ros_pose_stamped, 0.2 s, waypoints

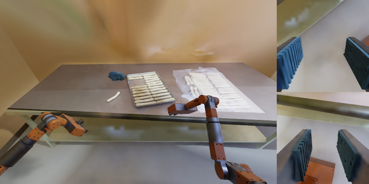R 603 -246 223, 41 28 -87, 19 -96 -22, 28. L 510 392 170, 36 -20 -91, -61 -79 -7, 47. Base. Camera 57 0 866, 78 1 -63, 0 -100 0
right_pose: {position: {x: 0.6032, y: -0.2455, z: 0.2233}, orientation: {x: -0.964, y: -0.070, z: -0.222, w: 0.128}}
right_gripper: {position: 0.0281}
left_pose: {position: {x: 0.5096, y: 0.3916, z: 0.1696}, orientation: {x: 0.924, y: -0.320, z: 0.207, w: 0.035}}
left_gripper: {position: 0.0472}
base: {forward: 0.0000, left: 0.0000, turn_left: 0.000}

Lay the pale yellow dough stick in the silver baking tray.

right_pose: {position: {x: 0.6038, y: -0.2451, z: 0.2242}, orientation: {x: -0.963, y: -0.067, z: -0.225, w: 0.129}}
right_gripper: {position: 0.0279}
left_pose: {position: {x: 0.5102, y: 0.3912, z: 0.1704}, orientation: {x: 0.923, y: -0.321, z: 0.210, w: 0.035}}
left_gripper: {position: 0.0476}
base: {forward: 0.0176, left: -0.0047, turn_left: 0.001}
